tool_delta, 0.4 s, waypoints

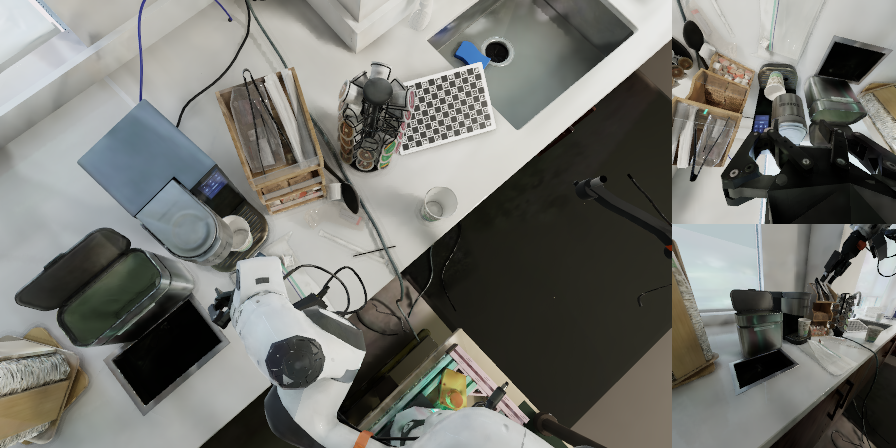R -190 815 59, -43 82 37, -66 0 -76, 72. Camera 1188, 0 98 19, 100 -1 0

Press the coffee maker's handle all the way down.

R504497476501499501516
